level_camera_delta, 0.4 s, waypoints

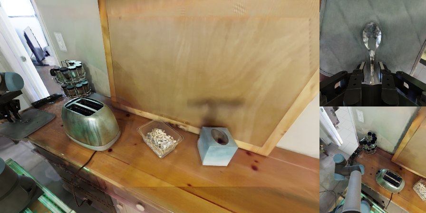R -769 498 541, 0 100 0, 0 0 -100, 24. Camera 533, 3 57 82, 100 -5 0

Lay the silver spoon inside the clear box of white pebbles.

R500507500500500500476
